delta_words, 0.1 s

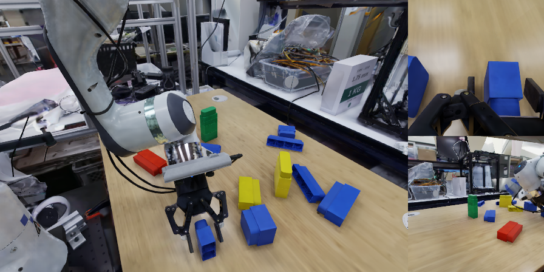R -16 439 237, 22 70 -68, -95 0 -31, 62. Camera 474, -2 55 83, 100 4 0

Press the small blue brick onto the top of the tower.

R right 1 down 1 away 2 tipaway 0 open 1
